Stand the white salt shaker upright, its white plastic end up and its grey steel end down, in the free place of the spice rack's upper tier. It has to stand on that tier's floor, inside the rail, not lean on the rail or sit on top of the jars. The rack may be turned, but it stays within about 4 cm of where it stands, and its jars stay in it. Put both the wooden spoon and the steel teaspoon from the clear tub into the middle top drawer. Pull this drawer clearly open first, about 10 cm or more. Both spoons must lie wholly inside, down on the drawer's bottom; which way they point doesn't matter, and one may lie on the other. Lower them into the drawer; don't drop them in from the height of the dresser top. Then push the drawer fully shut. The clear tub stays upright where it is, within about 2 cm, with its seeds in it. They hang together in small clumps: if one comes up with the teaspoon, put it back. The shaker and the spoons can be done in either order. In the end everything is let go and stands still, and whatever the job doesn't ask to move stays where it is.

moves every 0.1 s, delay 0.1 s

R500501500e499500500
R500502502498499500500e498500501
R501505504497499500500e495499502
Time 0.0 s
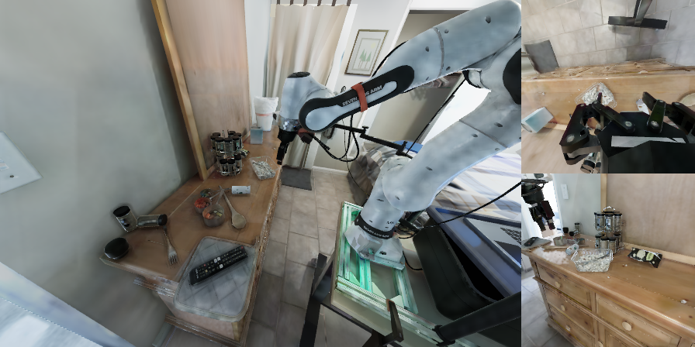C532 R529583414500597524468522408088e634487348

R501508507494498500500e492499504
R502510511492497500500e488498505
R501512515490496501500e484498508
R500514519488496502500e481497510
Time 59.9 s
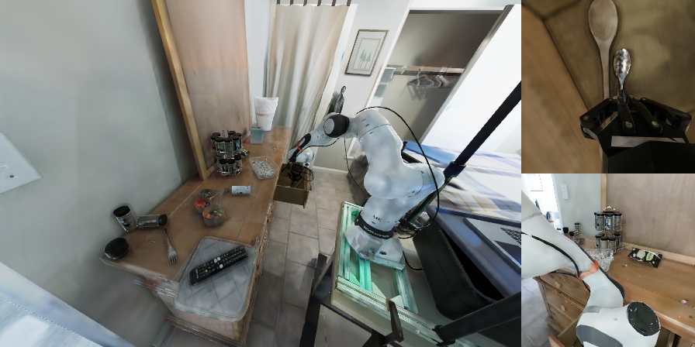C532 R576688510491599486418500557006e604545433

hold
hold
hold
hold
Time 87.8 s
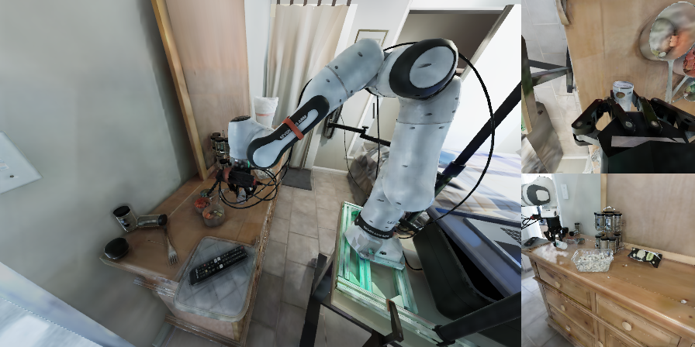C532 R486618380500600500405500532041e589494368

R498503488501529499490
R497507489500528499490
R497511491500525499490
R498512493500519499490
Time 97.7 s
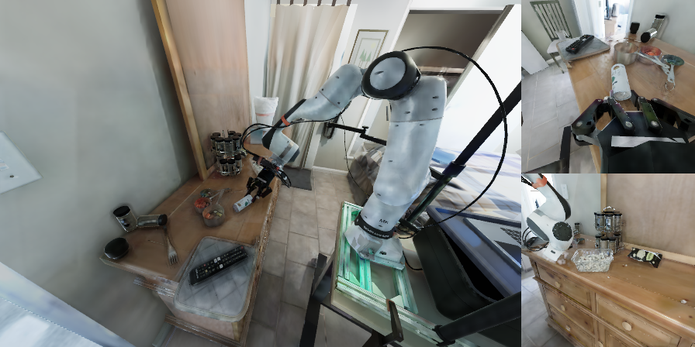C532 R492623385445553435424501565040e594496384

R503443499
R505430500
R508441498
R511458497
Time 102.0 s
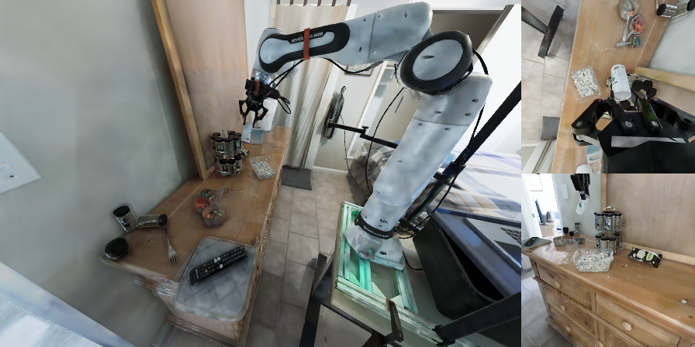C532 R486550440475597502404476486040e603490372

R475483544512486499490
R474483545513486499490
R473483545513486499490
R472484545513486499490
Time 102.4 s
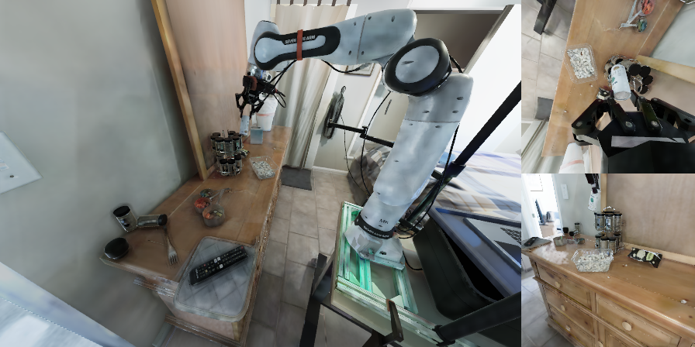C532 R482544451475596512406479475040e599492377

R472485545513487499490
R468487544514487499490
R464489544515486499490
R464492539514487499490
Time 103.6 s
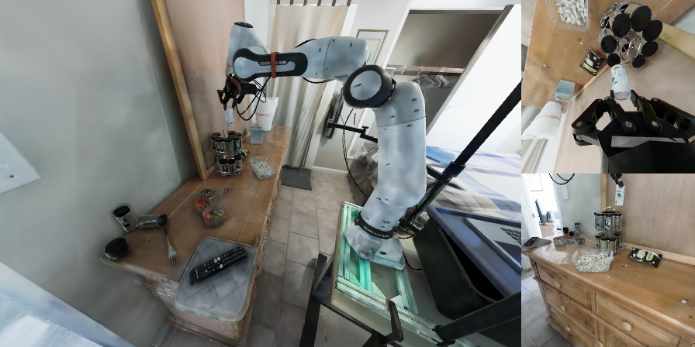C532 R457540471472588539415496448040e580506389

R476508507505494500490
R479507508505495500490
R482507509504495500490
R483507509504495500490
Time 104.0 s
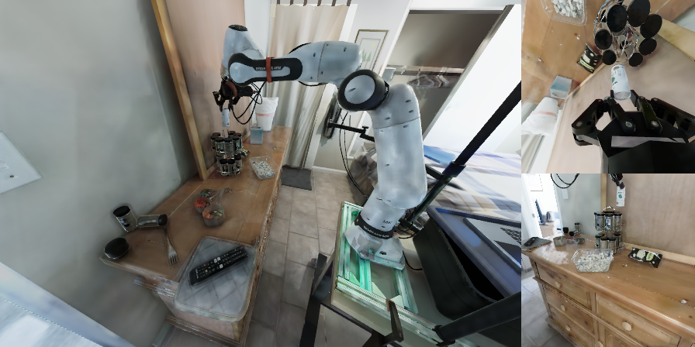C532 R453541470472587541416498446040e577508390

R483507508504495500490
R483507508504495500490
R485506508504496500490
R488505508503496500490
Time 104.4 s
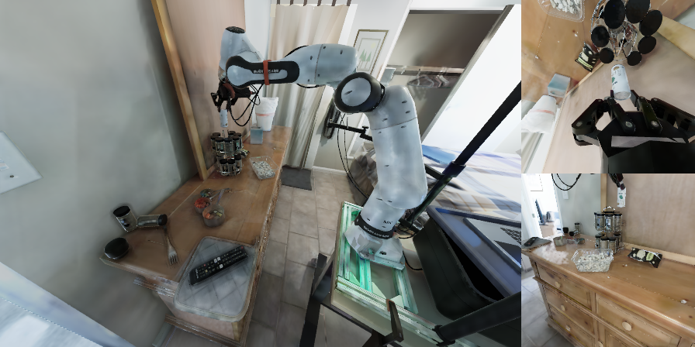C532 R450542470471586542416499445040e575510390

R491504508503496500490
R492504508502496501490
R493504508502496500490
R493504508502497500490
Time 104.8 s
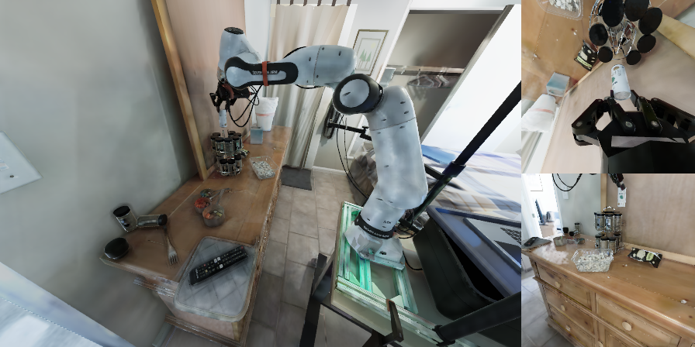C532 R449542471471585543417499445040e575511390

R494504507502497500490
R495503504
R497502502
hold
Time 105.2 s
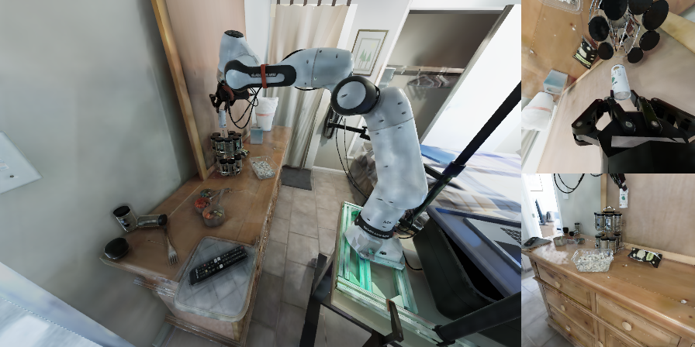C532 R448544472469585543418500443040e574512391

hold
R501498499
hold
hold
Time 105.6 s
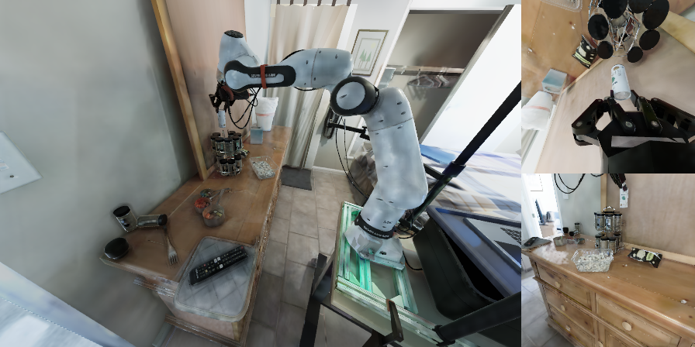C532 R447543472469585544418500442040e574512391

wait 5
R502507498
R502514497499500499490
R502521496
R502524496498501499490
R503526495
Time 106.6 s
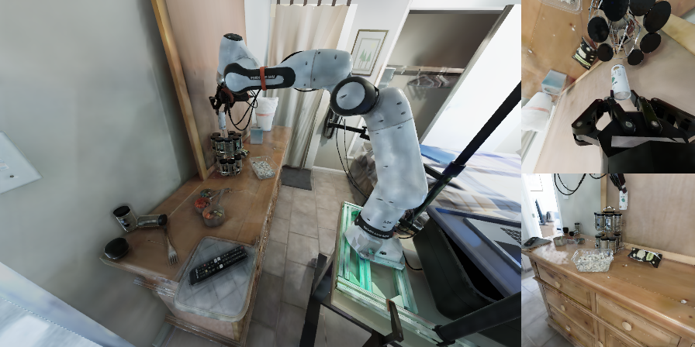C532 R447548472470585543419501442040e574512391

R504525494
R504518495
R506516495
R507513495
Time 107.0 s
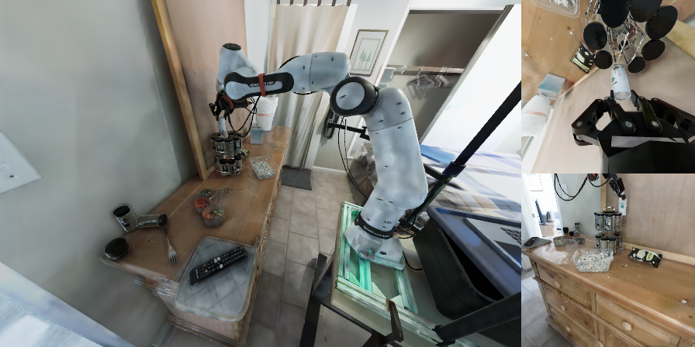C532 R447555471471586542419501441040e574512391

R508511494
R508509495
R508508495
R508508496
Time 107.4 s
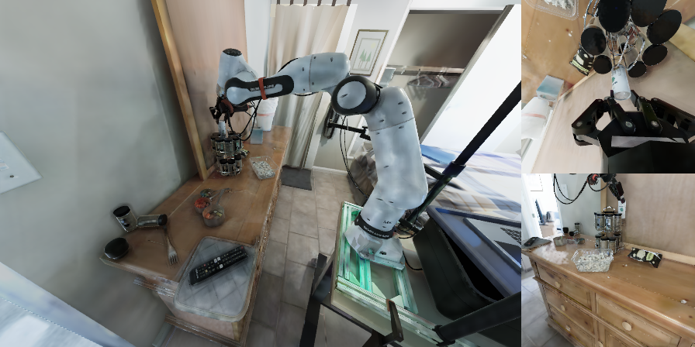C532 R447558470471586542419501441040e574511391

R508508497
R507509497
R507506497
R506504497
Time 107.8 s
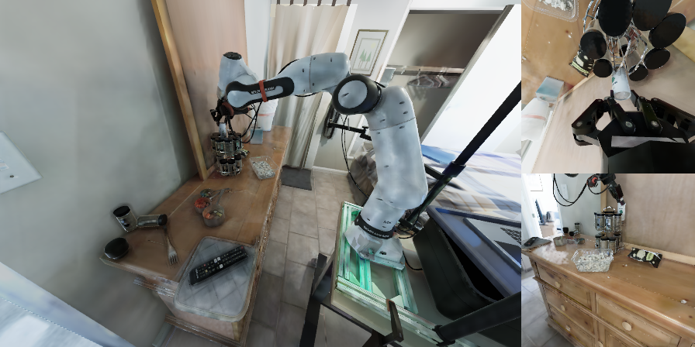C532 R447561470471586542419501442040e575511391

R506501497
R506499498
R506498498
R506498498
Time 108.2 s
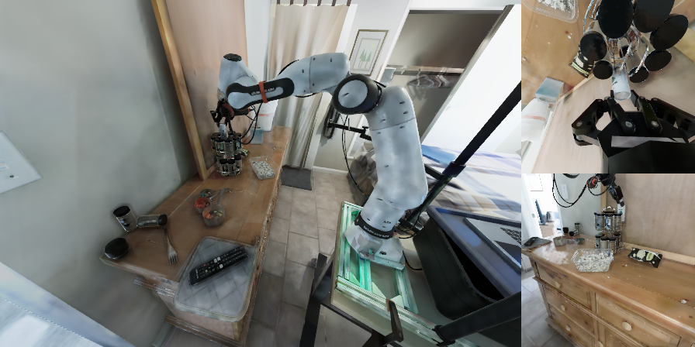C532 R448561470471586542419501442040e575510390

R505499498
R503500497
R501500498
R500500498
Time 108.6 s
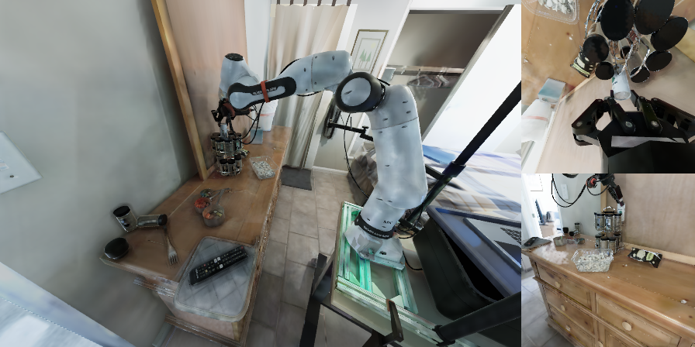C532 R449561470471586542418500443040e577509390

hold
hold
hold
hold
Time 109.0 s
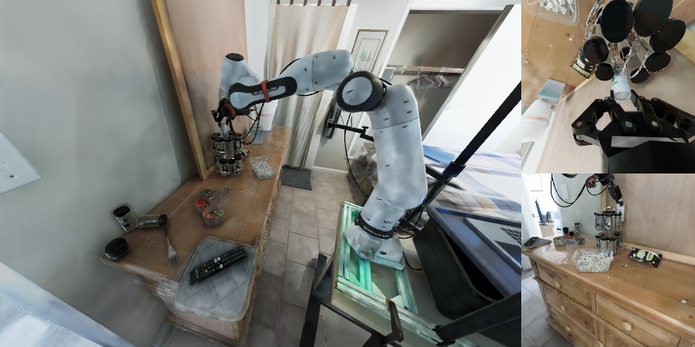C532 R449561469471586542418500443040e577509390

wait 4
R498505501
R498509501
R498512501
R498514501
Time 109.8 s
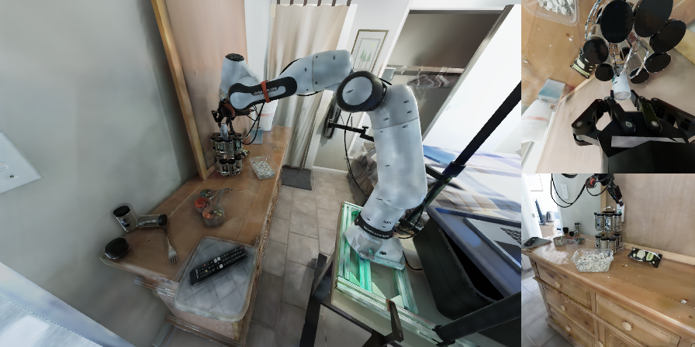C532 R449562469471586542418500443040e577509390

R498513501
R497513501
R497512502
R497512502
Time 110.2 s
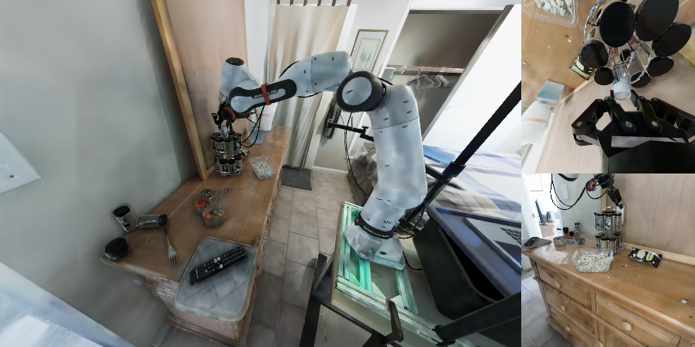C532 R449565469471586542418500443040e577509390

R498509502
R498506502
R498504503
R498503503
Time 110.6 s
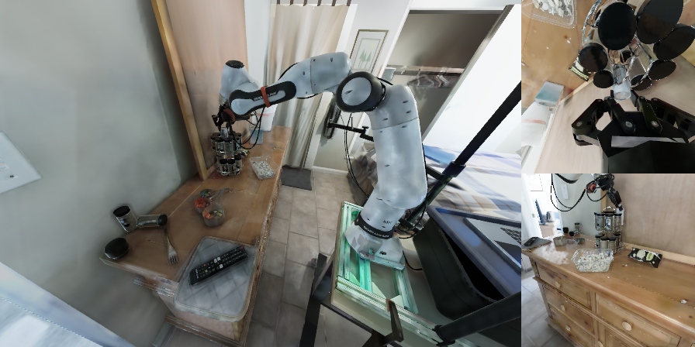C532 R449567469471586542418500443040e577509390

R498503503
R498503503
R498503502
R499502502
R499501502
hold
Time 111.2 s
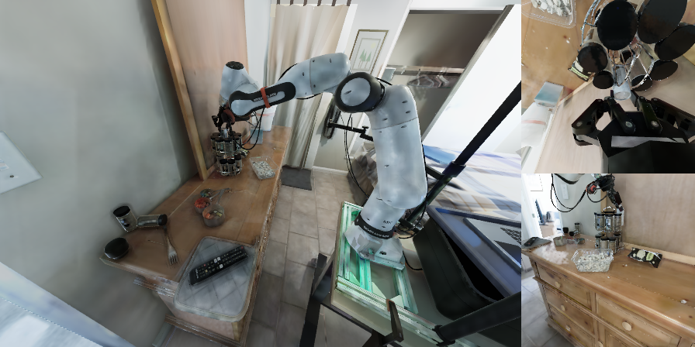C532 R449568469471586542418500443040e577509391

hold
R499498500
R499498499
R499498499
R499499500
hold
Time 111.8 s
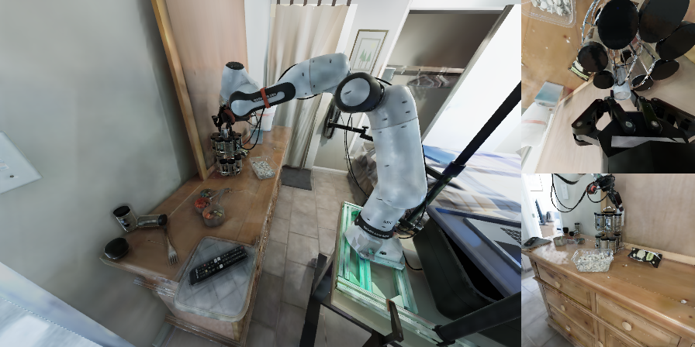C532 R449568469470586542418500443040e577509391

hold
hold
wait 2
R500500499500499500516
R500500499500499500516
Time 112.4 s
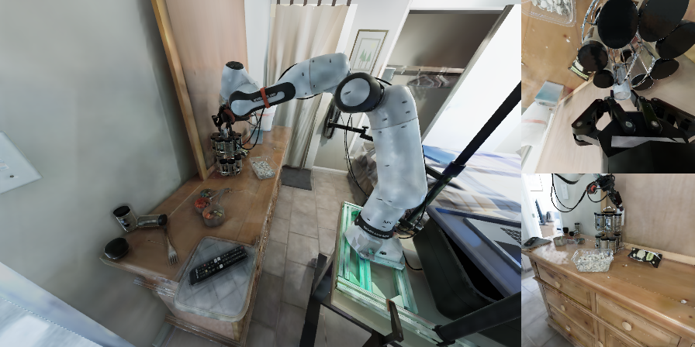C532 R449567469470586542418500443040e576509390

R500500499500499500516
R500501499500499500511
hold
hold
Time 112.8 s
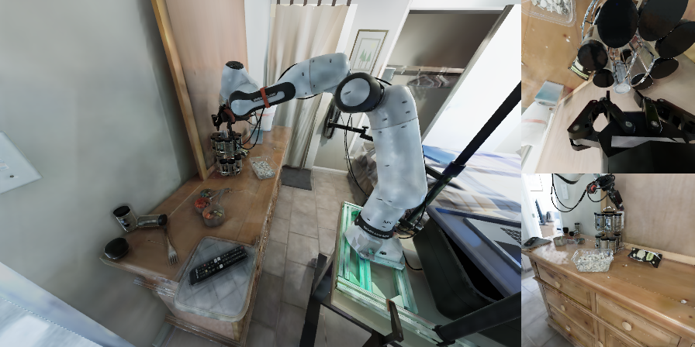C532 R449567469470586542418500443056e576509390

hold
R500502499
R500502499
R501502499
R501502499
hold
R501491500
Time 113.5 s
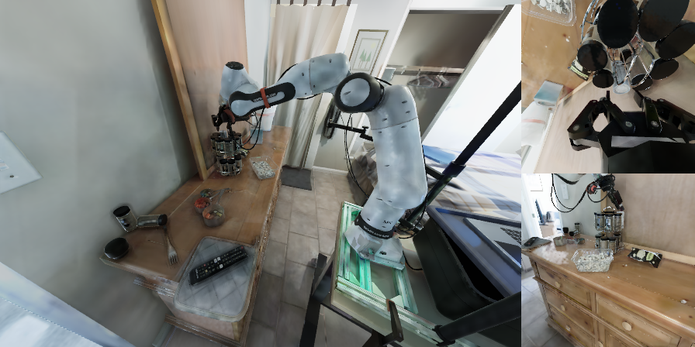C532 R448567469470586542418500442056e576509390

R501480500
R502469499
R504460496
R510452489498501499516
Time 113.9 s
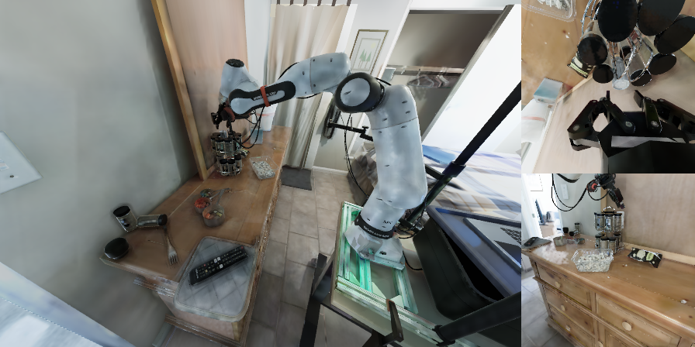C532 R448562470469584543419500441056e577509390

R514446482497501499516
R518442476497501499530
R521441473497501498521
R518459479498501498514
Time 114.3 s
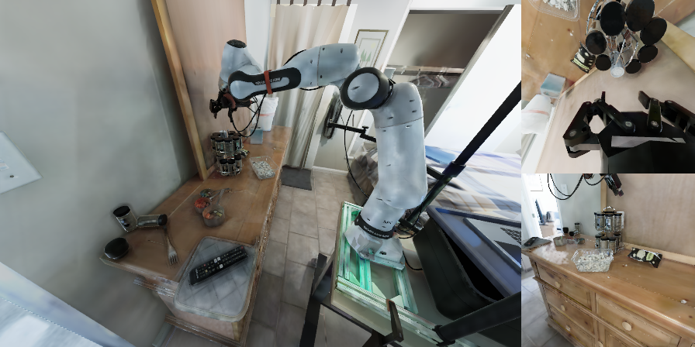C532 R450546466468584543419499442083e579505387

R513477485498501498505
R508493492498501498500
R506502495497501498500
R505504496497501498500
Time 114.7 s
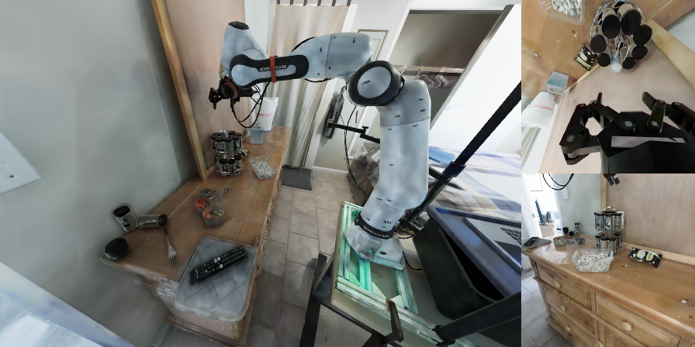C532 R452539463468584544419500442088e582503385

R505503496497501498500
R504501497
R502499498
R501497499
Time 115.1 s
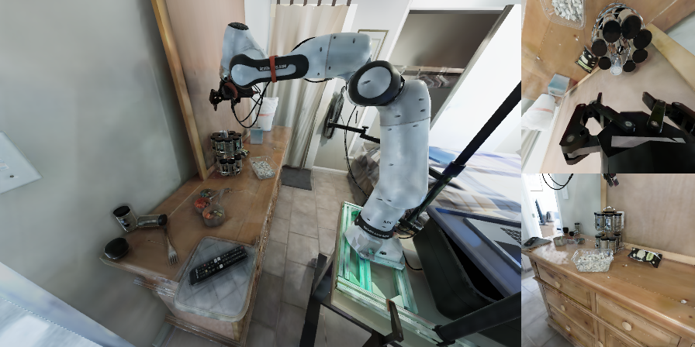C532 R454541462470586542418500443088e582503385

R500497500
R500497500
R500498500
hold
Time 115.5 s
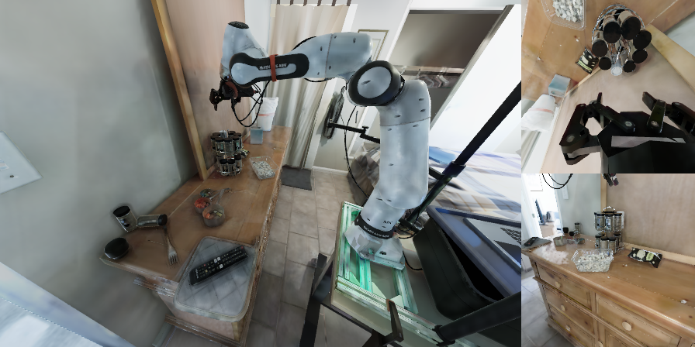C532 R454540462470586542418500443088e582503385

hold
hold
hold
hold
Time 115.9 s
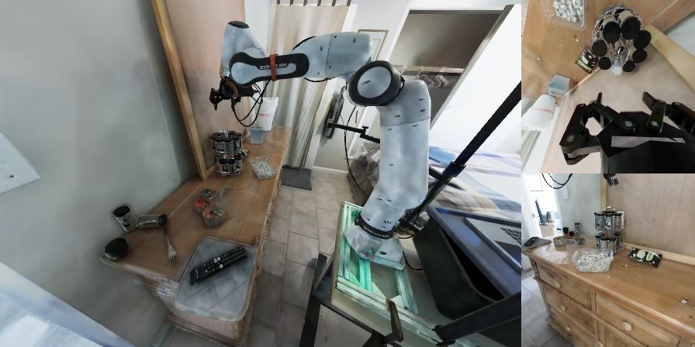C532 R454540462470586542418500443088e582503385

hold
hold
hold
hold
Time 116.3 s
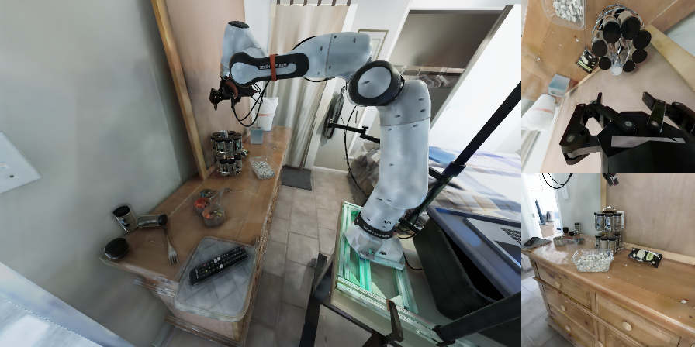C532 R454540462470586542418500443088e582503385

hold
hold
hold
hold
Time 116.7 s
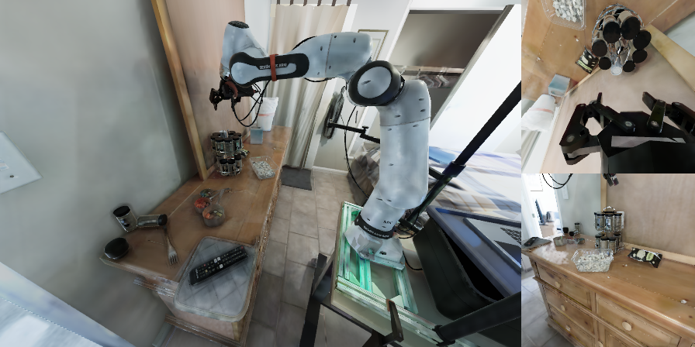C532 R454540462470586542418500443088e582503385

done
